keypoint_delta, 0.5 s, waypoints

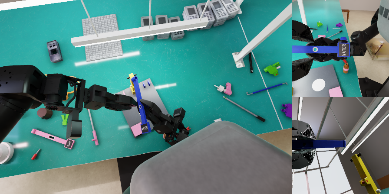R -20 617 151, -69 -48 54, -62 78 -10, 20. L -52 590 133, 79 61 -5, -62 78 -10, 34. Camera 861, 0 96 27, 100 0 0

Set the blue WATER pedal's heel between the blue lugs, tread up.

R500500500488515498512484502 L526520498504496499498502498
